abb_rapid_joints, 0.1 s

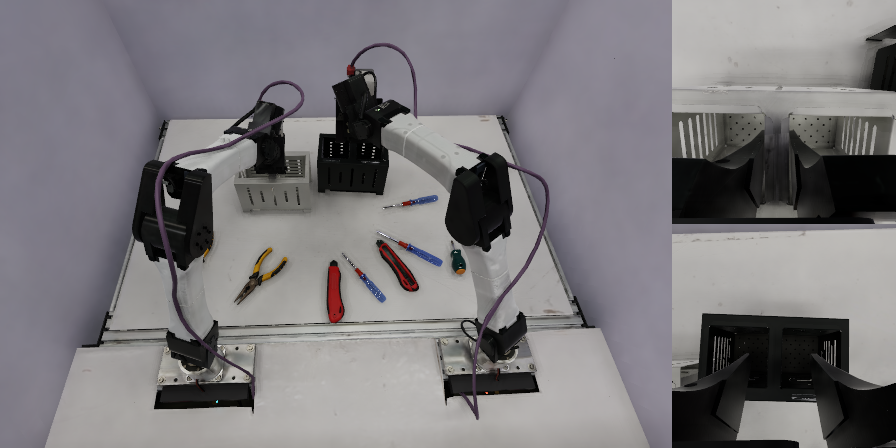R joints 32 127 116 -32 29 26, 518 -41 187, 79 -4 -61, -4 -100 2, 58. L joints -18 112 86 -25 -10 -11, 469 177 109, 61 0 -79, 0 -100 0, 20. Camera -172 47 858, 53 -3 -85, -3 -100 2
T_ROB_R: MoveAbsJ [32.0,126.7,116.3,-32.0,29.5,26.1], vmax, fine, tool0;
T_ROB_R: g_MoveTo 58.3;
T_ROB_L: MoveAbsJ [-18.4,112.3,85.7,-25.2,-10.0,-10.5], vmax, fine, tool0;
T_ROB_L: g_MoveTo 19.6;

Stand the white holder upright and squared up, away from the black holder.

T_ROB_R: MoveAbsJ [32.2,127.3,116.3,-29.5,32.0,26.8], vmax, fine, tool0;
T_ROB_R: g_MoveTo 57.1;
T_ROB_L: MoveAbsJ [-17.9,113.1,84.2,-22.2,-10.0,-10.0], vmax, fine, tool0;
T_ROB_L: g_MoveTo 0.0;
